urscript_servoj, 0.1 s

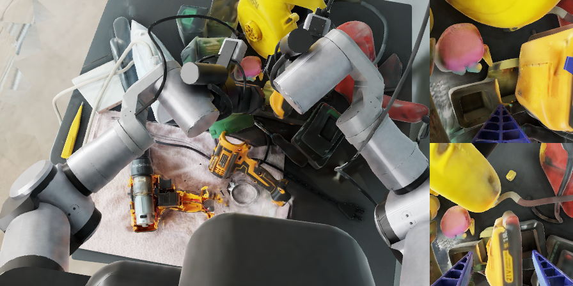R joints -54 -24 36 -87 -34 92 -30, 463 -85 133, 34 3 -94, -18 -98 -9, 64. L joints -38 21 -35 -86 41 62 54, 430 -18 71, 33 -47 -82, -18 -89 43, 0. Camera 125 27 1145, 18 2 -98, 12 -99 0
servoj([-0.9407, -0.4119, 0.6344, -1.5143, -0.5872, 1.6078, -0.5225]) # right
rq_move(98) # right
servoj([-0.6573, 0.3731, -0.6189, -1.4972, 0.7080, 1.0907, 0.9425]) # left
rq_move(255) # left

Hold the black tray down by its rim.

servoj([-0.9354, -0.4107, 0.6400, -1.5017, -0.5869, 1.5935, -0.5289]) # right
servoj([-0.6609, 0.3693, -0.6203, -1.4848, 0.7092, 1.0848, 0.9493]) # left
